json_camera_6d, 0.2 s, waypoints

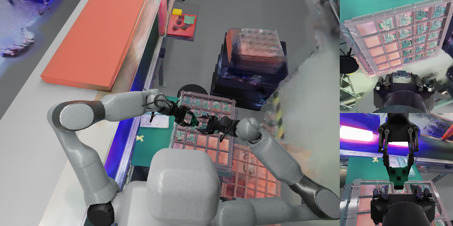R 152 55 1080, -58 -3 82, 32 -93 19, 63. L 118 42 1062, 64 36 68, 31 -93 19, 53. Camera 1244, 2 -49 -87
{"right": {"position": [0.152, 0.055, 1.080], "rotation": [-0.752, -0.373, -0.543, 0.321, -0.928, 0.192], "gripper": 0.063}, "left": {"position": [0.118, 0.042, 1.062], "rotation": [-0.700, -0.091, 0.708, 0.314, -0.930, 0.191], "gripper": 0.053}}

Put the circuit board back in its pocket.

{"right": {"position": [0.152, 0.056, 1.081], "rotation": [-0.753, -0.373, -0.541, 0.320, -0.927, 0.194], "gripper": 0.064}, "left": {"position": [0.117, 0.040, 1.061], "rotation": [-0.743, 0.077, 0.664, 0.184, -0.932, 0.313], "gripper": 0.012}}
